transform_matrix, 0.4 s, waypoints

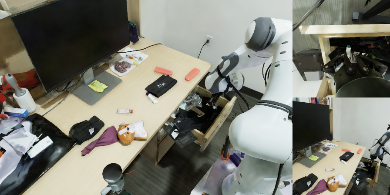R 357 -453 -133, 0 2 -100, -6 100 2, 19. Camera 44 445 830, 48 -50 -72, -72 -69 0
matrix: -0.998 -0.058 0.002 0.357 -0.058 0.998 0.021 -0.453 -0.003 0.021 -1.000 -0.133; gripper: 0.019

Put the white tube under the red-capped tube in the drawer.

matrix: -0.996 -0.085 0.000 0.360 -0.085 0.996 -0.002 -0.468 0.001 -0.002 -1.000 -0.168; gripper: 0.004
